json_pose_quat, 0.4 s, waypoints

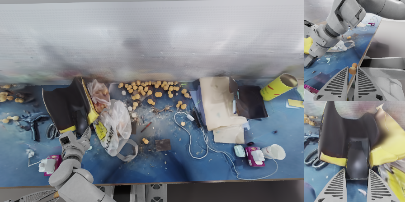R 364 216 21, 67 26 -70, 36 -93 0, 66. L 78 236 121, 33 -75 -57, -91 -40 0, 21. Base. Camera 174 -167 786, 43 -2 -90, -4 -100 0
{"right": {"position": [0.364, 0.216, 0.021], "rotation": [0.072, -0.905, -0.171, -0.384], "gripper": 0.066}, "left": {"position": [0.078, 0.236, 0.121], "rotation": [0.253, 0.744, -0.484, 0.386], "gripper": 0.021}, "base": [0.000, 0.000, 0.000]}

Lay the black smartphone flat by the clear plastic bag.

{"right": {"position": [0.330, 0.203, 0.054], "rotation": [0.078, -0.904, -0.187, -0.376], "gripper": 0.025}, "left": {"rotation": [0.253, 0.744, -0.485, 0.385], "gripper": 0.020}}
